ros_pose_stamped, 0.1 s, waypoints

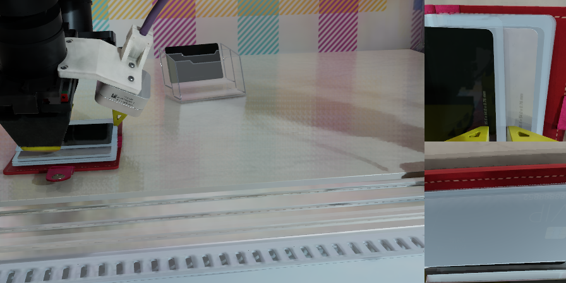R 202 120 26, -17 -1 -98, -4 -100 2, 84. L 139 137 25, 41 -1 -91, -91 6 -41, 10. Camera -390 60 180, 94 -14 -30, -15 -99 -1
right_pose: {position: {x: 0.2023, y: 0.1196, z: 0.0262}, orientation: {x: 0.996, y: -0.022, z: -0.087, w: 0.009}}
right_gripper: {position: 0.0841}
left_pose: {position: {x: 0.1395, y: 0.1374, z: 0.0255}, orientation: {x: -0.668, y: 0.714, z: -0.145, w: 0.150}}
left_gripper: {position: 0.0097}

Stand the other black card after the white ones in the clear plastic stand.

right_pose: {position: {x: 0.2133, y: 0.1186, z: 0.0263}, orientation: {x: 0.995, y: -0.029, z: -0.092, w: 0.009}}
right_gripper: {position: 0.0812}
left_pose: {position: {x: 0.1356, y: 0.1384, z: 0.0206}, orientation: {x: -0.672, y: 0.713, z: -0.137, w: 0.143}}
left_gripper: {position: 0.0104}
